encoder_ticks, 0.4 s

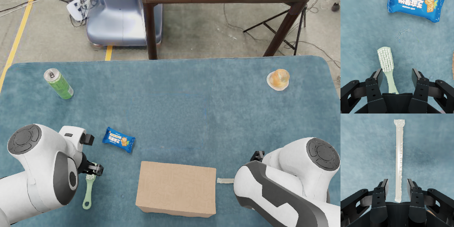R joints -22 -9 25 -165 24 157 24, 349 -243 90, 2 9 -100, -100 -2 -2, 34. L joints 3 -4 3 -160 -12 155 -17, 367 286 88, -2 -9 -100, -18 -98 10, 52. Camera 230 30 864, 40 -1 -91, 0 -100 1
1793,1949,2337,167,2321,3834,2324,34,2083,2004,2088,222,1910,3808,1854,52

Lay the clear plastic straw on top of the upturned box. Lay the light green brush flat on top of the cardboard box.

1737,1956,2383,164,2173,3847,2468,34,2111,2007,2067,214,2043,3839,1666,52
